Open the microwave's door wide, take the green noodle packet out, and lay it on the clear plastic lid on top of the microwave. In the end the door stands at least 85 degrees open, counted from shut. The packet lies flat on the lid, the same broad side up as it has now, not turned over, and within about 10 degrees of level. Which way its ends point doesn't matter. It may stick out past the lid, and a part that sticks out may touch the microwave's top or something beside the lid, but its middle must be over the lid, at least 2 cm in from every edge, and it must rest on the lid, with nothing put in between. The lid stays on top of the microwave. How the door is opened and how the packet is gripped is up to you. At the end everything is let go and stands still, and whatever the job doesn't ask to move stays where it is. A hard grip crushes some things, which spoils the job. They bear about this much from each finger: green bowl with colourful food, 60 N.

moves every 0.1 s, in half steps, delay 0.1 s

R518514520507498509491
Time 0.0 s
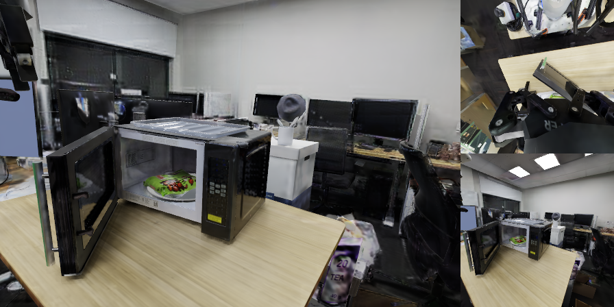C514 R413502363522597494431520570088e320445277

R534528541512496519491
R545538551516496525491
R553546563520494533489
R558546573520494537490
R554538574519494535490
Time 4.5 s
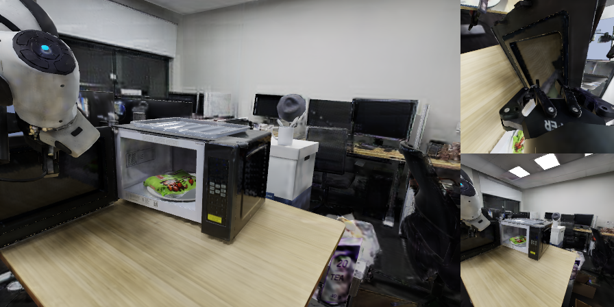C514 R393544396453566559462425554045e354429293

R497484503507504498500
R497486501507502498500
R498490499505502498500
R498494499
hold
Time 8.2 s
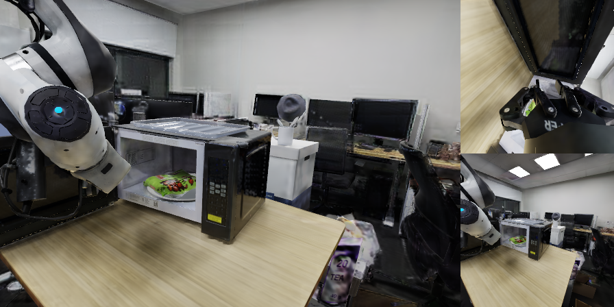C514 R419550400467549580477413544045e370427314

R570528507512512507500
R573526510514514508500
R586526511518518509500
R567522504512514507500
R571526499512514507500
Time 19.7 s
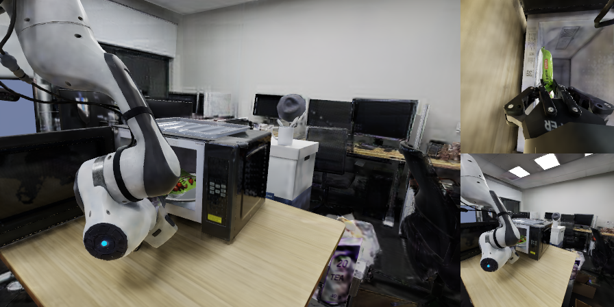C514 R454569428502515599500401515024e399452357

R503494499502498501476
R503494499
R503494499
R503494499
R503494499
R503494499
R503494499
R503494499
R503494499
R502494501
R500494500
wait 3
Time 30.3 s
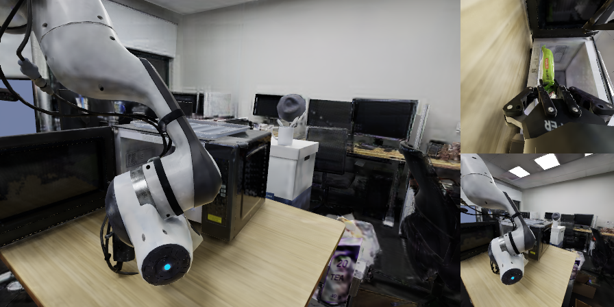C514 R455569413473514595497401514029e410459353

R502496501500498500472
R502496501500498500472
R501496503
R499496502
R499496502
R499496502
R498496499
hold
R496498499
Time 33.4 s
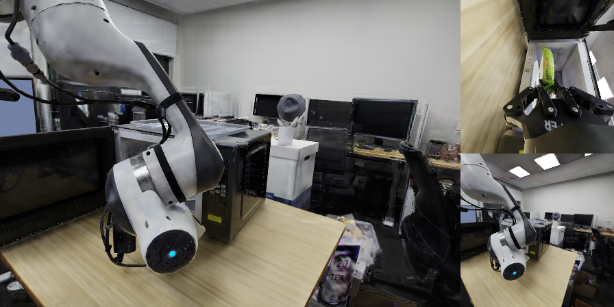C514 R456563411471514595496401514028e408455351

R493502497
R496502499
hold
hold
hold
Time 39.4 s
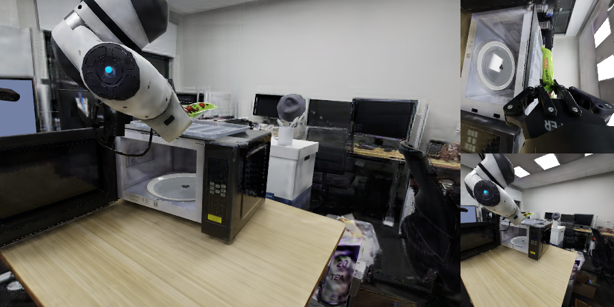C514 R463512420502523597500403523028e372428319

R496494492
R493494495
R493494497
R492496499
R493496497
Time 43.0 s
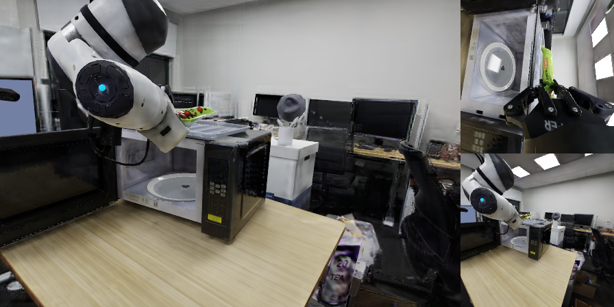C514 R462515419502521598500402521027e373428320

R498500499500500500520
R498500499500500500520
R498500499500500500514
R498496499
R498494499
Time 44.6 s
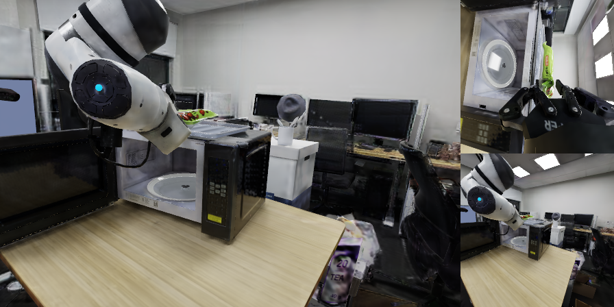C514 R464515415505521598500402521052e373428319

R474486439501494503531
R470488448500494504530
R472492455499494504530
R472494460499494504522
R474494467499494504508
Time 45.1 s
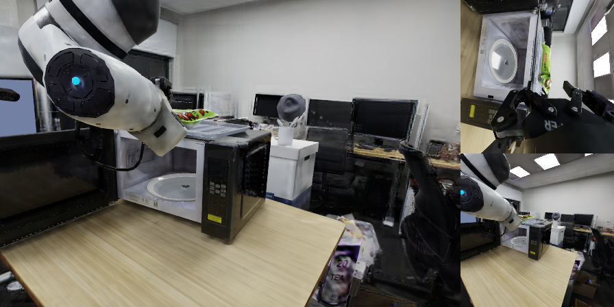C514 R464513405506520598499402520084e370427314

R473494469499494504500
R475496471499494504500
R475496471499494504500
R475494471499494504500
R475496476498494506500
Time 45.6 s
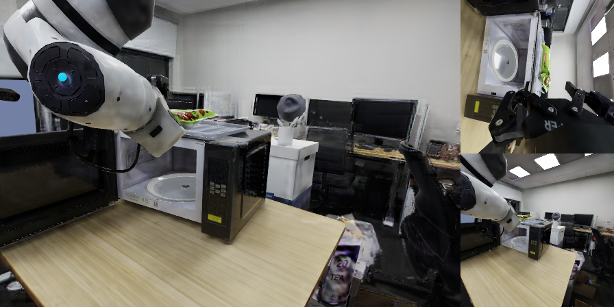C514 R464513401506520598499402520088e369427311

R475496482500494506500
R475496486500492504500
R476498489499492504500
R476500489499494504500
R478500490497494503500
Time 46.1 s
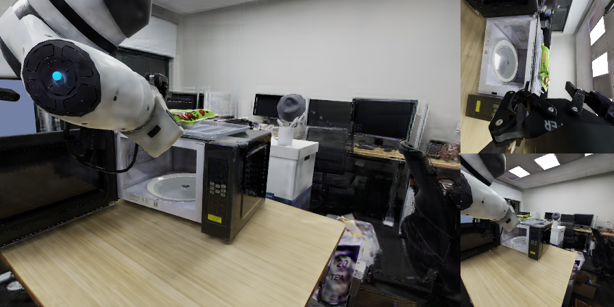C514 R464512400505520598499402520088e368427310

R482498491499496504500
R487496495
R493496497
R496500500
hold
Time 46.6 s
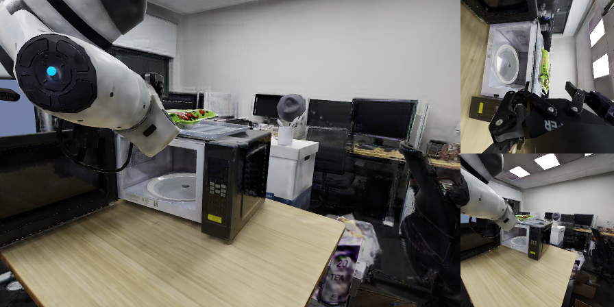C514 R461512398503520598501402520088e367427309

hold
hold
hold
hold
hold
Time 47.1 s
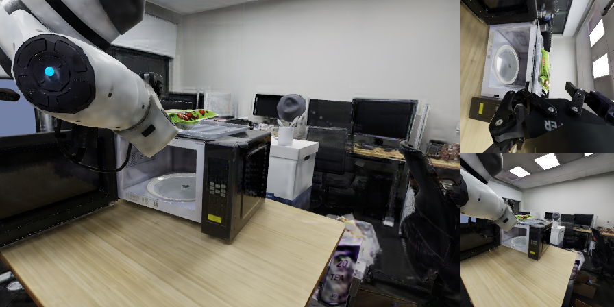C514 R461512398503520598501402520088e367427309

hold
hold
hold
hold
R504502501
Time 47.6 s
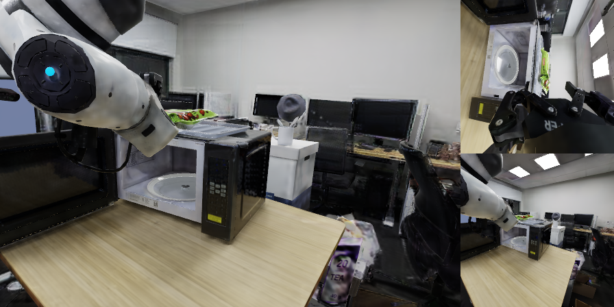C514 R461512398502520598501402520088e367427309

R504502501
R504502500
R504502500
R504502500
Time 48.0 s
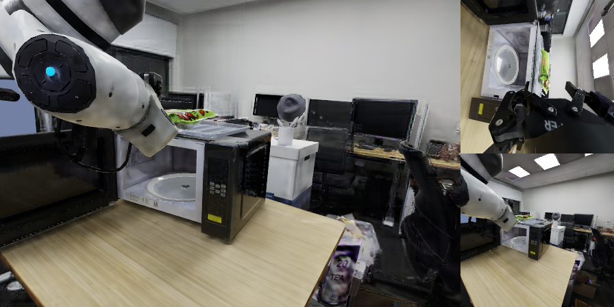C514 R461512399502520598501402520088e367427309

R504502500
R504502500
R504502500
R504502501
R504502501
done
